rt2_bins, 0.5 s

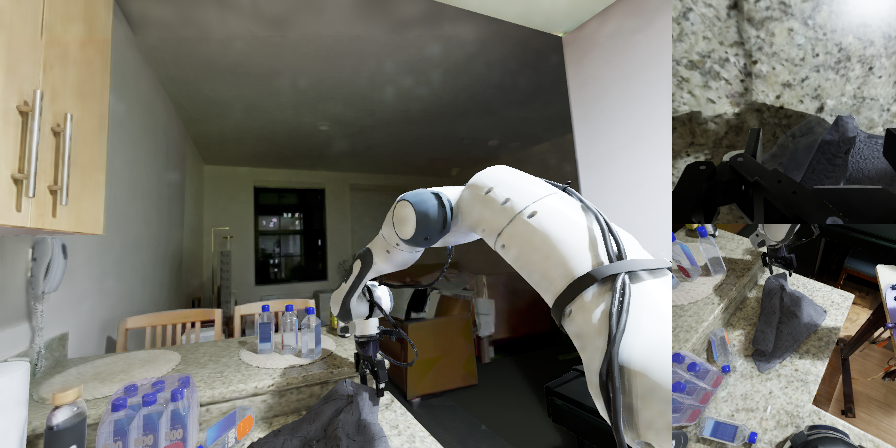R 615 -208 85, -16 4 -99, -96 24 16, 85. Camera 19 413 525, 76 -64 9, -64 -77 -3

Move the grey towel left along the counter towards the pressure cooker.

0 126 128 119 129 127 127 130
